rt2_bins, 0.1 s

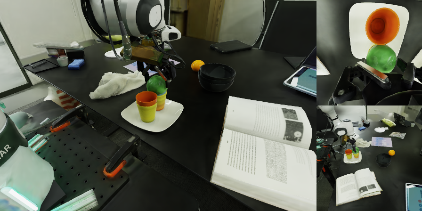R 504 82 118, 14 2 -99, -16 99 0, 88. Camera 48 -314 452, 61 53 -59, 64 -76 -1

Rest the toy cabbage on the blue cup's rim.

0 127 128 138 128 128 128 1
